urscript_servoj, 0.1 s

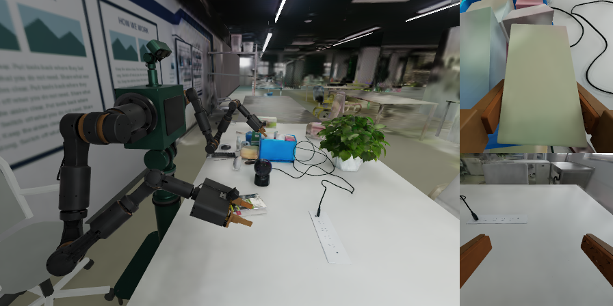R joints 90 -68 65 133 -18 -64 -143, 428 -453 193, 94 -1 -35, -1 -100 0, 72. L joints -108 -85 99 -135 -5 106 -6, 526 449 181, 71 -9 -70, -13 -99 0, 45. Camera 429 -985 567, -9 94 -34, 100 10 0
servoj([1.5770, -1.1935, 1.1404, 2.3282, -0.3139, -1.1253, -2.4994]) # right
rq_move(0) # right
servoj([-1.8867, -1.4918, 1.7277, -2.3483, -0.0853, 1.8565, -0.1092]) # left
rq_move(97) # left

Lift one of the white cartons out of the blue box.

rq_move(144) # left
